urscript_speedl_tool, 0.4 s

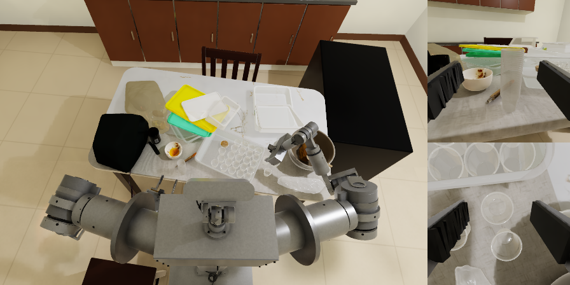R 347 1291 631, -26 95 16, 51 0 86, 57. L -204 1253 468, 31 -6 95, 95 -1 -32, 72. Camera 1382, 2 87 48, 100 -2 0

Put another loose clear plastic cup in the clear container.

speedl(in_tool([-0.003, -0.003, 0.027, 0.00, -0.02, -0.01]), a=5) # right
rq_move(107) # right
speedl(in_tool([0.000, 0.001, -0.001, 0.00, 0.00, 0.00]), a=5) # left
rq_move(66) # left
